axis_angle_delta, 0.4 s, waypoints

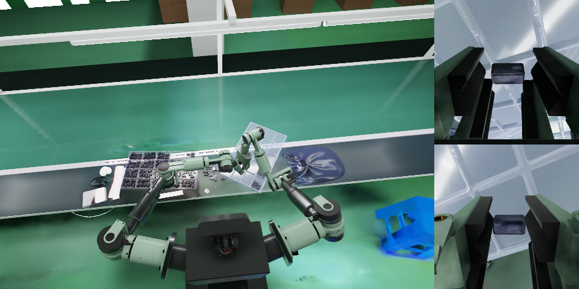R 495 -169 97, 8 0 -100, -82 -57 -6, 25. L 478 -143 90, 20 -29 -94, 82 57 0, 37. Camera -186 23 1361, 56 -3 -83, -10 -100 -3

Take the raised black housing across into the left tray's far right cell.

right position: 0.0 0.1 0.1; rotation: -0.75 -0.59 0.29 0.4; gripper: 1.9
left position: 0.0 0.0 0.0; rotation: -0.78 -0.58 -0.25 0.4; gripper: 3.4
